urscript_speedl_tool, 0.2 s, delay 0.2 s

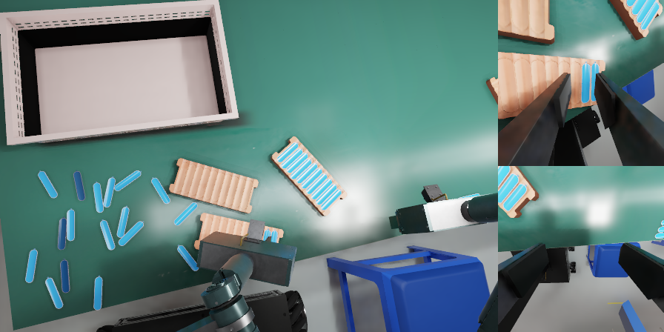R 428 681 43, 2 100 -2, 99 -2 15, 80. L 132 744 0, 34 91 22, 93 -30 -19, 25. Camera 797, 14 97 20, 99 -15 0

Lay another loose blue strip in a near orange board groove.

speedl(in_tool([0.000, 0.000, 0.000, 0.00, 0.00, 0.00]), a=5) # right
rq_move(0) # right
speedl(in_tool([-0.092, -0.220, -0.094, 0.31, 0.02, -0.12]), a=5) # left
rq_move(181) # left
